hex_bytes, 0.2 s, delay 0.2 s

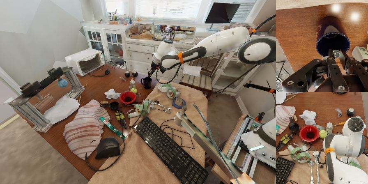R 111 532 806, -28 94 20, -57 0 -82, 18. Camera 677, 0 68 74, 100 0 0

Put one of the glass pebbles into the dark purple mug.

7FA804929800800800FF6
